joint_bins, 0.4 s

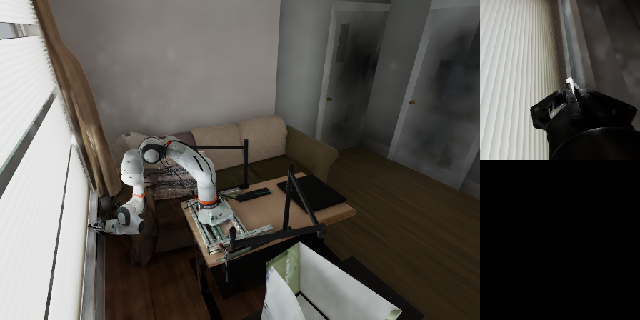R joints -13 43 8 -121 -149 110 75, 166 675 321, 56 81 -16, -7 -14 -99, 10. Camera -1260 355 1362, 81 -37 -46, -42 -91 0

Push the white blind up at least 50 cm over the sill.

133 102 132 104 140 128 126 114
